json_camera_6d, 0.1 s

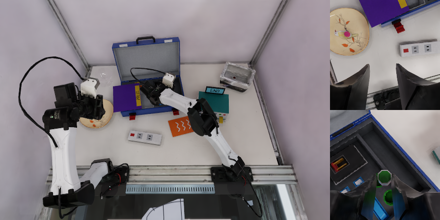R 38 -109 1065, 51 -47 72, 85 41 -33, 21. L -288 0 788, 20 -24 95, 97 21 -15, 40. Camera 962, -3 -50 -86
{"right": {"position": [0.038, -0.109, 1.065], "rotation": [0.137, -0.782, -0.608, 0.850, 0.408, -0.333], "gripper": 0.021}, "left": {"position": [-0.288, 0.000, 0.788], "rotation": [0.167, -0.948, -0.272, 0.966, 0.213, -0.147], "gripper": 0.040}}

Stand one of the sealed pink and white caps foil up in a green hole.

{"right": {"position": [0.034, -0.121, 1.062], "rotation": [0.164, -0.714, -0.681, 0.832, 0.471, -0.293], "gripper": 0.000}, "left": {"position": [-0.288, 0.000, 0.788], "rotation": [0.167, -0.948, -0.271, 0.966, 0.212, -0.147], "gripper": 0.040}}
